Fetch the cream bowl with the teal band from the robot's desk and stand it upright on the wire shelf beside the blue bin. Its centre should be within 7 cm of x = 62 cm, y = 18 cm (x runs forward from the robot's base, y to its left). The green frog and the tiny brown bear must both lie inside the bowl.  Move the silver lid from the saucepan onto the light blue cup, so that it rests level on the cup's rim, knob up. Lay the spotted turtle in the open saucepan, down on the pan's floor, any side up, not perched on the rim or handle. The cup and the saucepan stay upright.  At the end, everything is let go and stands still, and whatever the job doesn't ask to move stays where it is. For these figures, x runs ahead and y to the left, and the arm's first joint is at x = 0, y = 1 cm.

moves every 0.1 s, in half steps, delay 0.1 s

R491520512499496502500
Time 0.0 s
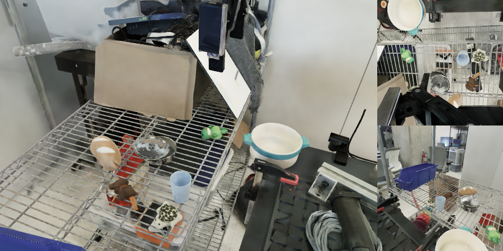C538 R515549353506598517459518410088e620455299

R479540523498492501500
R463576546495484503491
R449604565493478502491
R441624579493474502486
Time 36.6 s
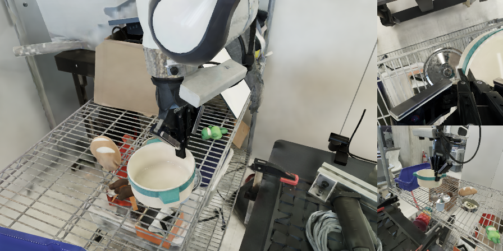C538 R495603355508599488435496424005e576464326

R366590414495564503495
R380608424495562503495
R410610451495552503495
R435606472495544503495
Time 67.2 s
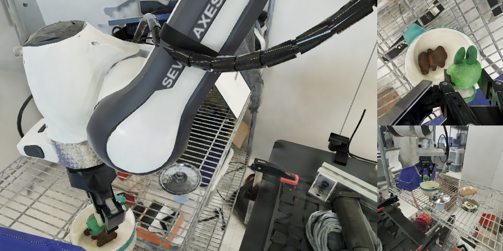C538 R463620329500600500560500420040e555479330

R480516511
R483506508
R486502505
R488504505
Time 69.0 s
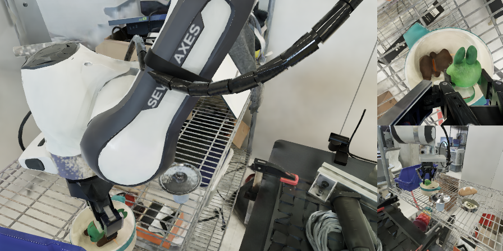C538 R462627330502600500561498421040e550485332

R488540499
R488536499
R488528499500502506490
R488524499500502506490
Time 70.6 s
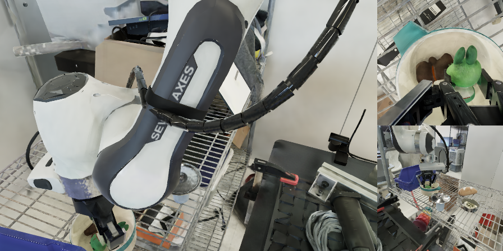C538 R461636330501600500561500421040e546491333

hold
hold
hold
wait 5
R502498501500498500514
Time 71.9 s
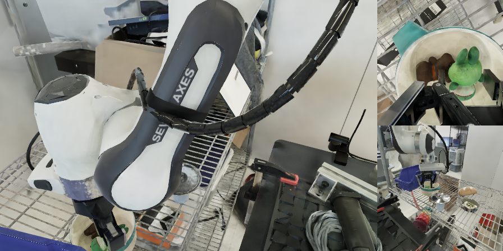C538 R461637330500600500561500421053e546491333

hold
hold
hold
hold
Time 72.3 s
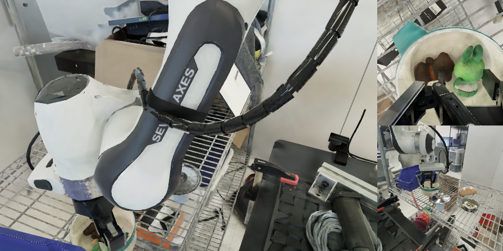C538 R461637330500600500561500421053e546491333

hold
R501498496
R502486494
R501474496
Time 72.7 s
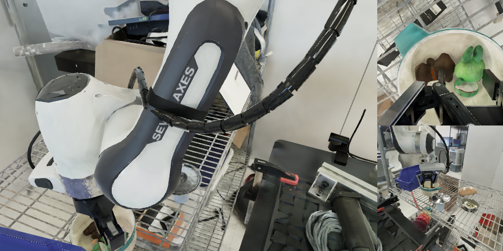C538 R460637330500600500561500420053e546491333

R502460499
R506448500
R510430501
R513416499
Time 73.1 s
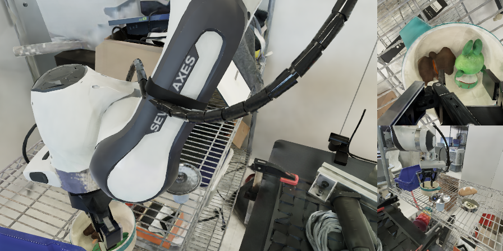C538 R459632330499600499561500421053e548489333

R515398500501500496514
R517384498501500496514
R517392498501500496520
R519404499501500496510
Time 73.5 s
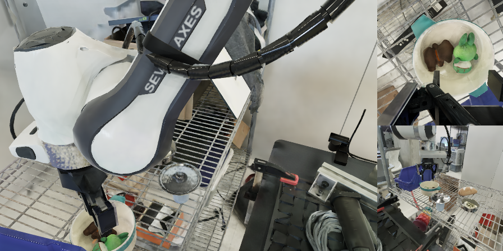C538 R458619330499600500561500421066e553482332

R519440499501500496508
R517468498
R515488498
R513498497
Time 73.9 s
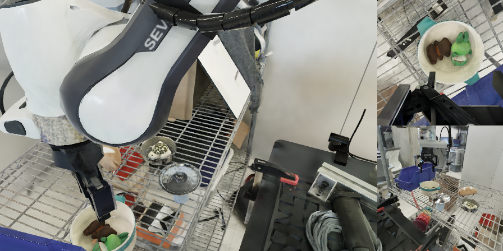C538 R459609330499600501561501421075e558476330

R511498499
R507496498
R504494499
R504494499
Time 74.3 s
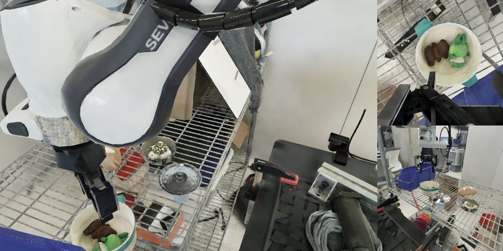C538 R460610330500600500561500421075e558476329

R502494501
hold
hold
hold
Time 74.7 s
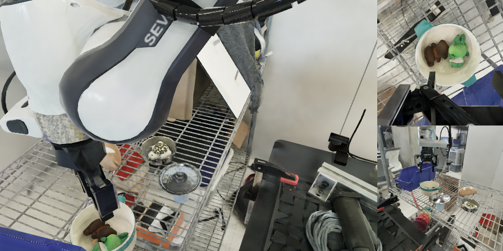C538 R461609330501600500561500421075e558476329

hold
hold
hold
hold
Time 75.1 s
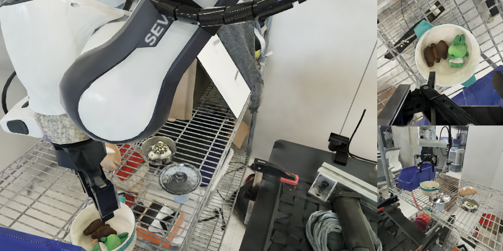C538 R461609330501600500561500421075e558476329

hold
hold
hold
hold
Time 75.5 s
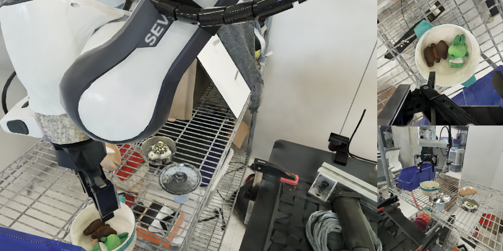C538 R461609330501600500561500421075e558476329

hold
hold
hold
hold
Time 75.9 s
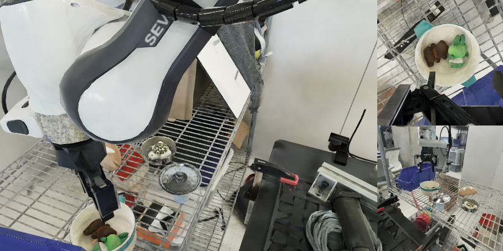C538 R461609330501600500561500421075e558476329

done
